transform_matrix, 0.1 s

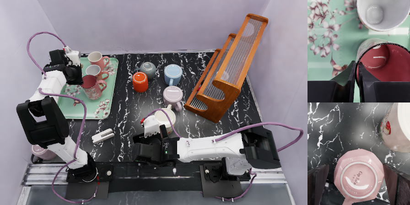R 121 38 95, 71 27 -64, 35 -94 -1, 88. L 429 394 131, 63 1 -77, 0 -100 -1, 5. Camera -126 17 852, 51 0 -86, -1 -100 -1
right matrix: 0.608 0.346 0.715 0.121 0.215 -0.938 0.271 0.038 0.764 -0.011 -0.645 0.095; gripper: 0.088
left matrix: 0.773 0.001 0.635 0.429 -0.004 -1.000 0.006 0.394 0.635 -0.007 -0.773 0.131; gripper: 0.005

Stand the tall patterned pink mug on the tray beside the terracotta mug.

right matrix: 0.612 0.330 0.719 0.120 0.225 -0.944 0.241 0.032 0.758 0.014 -0.652 0.078; gripper: 0.089
left matrix: 0.795 0.001 0.606 0.430 -0.005 -1.000 0.007 0.395 0.606 -0.008 -0.795 0.112; gripper: 0.000
